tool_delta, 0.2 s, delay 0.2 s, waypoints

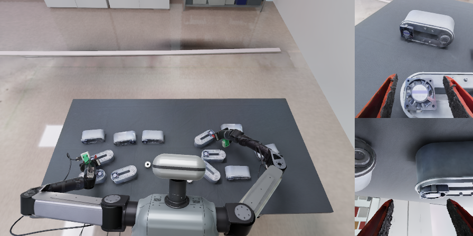R 298 1202 703, -30 80 53, -87 0 -49, 57. L -516 1207 511, -32 51 80, 92 -2 39, 57. Camera 1303, 2 82 57, 100 -2 0

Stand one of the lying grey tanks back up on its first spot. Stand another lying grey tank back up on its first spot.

R510475491506501507501 L511493516499501502501
